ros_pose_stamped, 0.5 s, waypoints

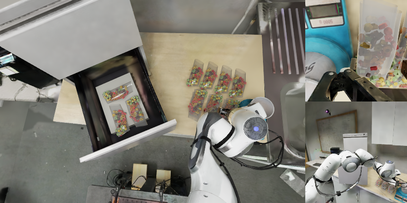R 600 -497 87, 32 -11 -94, 31 95 -1, 75. Camera 438 -208 952, 24 12 -96, 3 -99 -11
pose: {position: {x: 0.5998, y: -0.4968, z: 0.0869}, orientation: {x: 0.151, y: 0.973, z: -0.032, w: 0.172}}
gripper: {position: 0.0748}

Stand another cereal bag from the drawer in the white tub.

pose: {position: {x: 0.6145, y: -0.3615, z: 0.2651}, orientation: {x: 0.087, y: 0.990, z: -0.090, w: 0.064}}
gripper: {position: 0.0815}
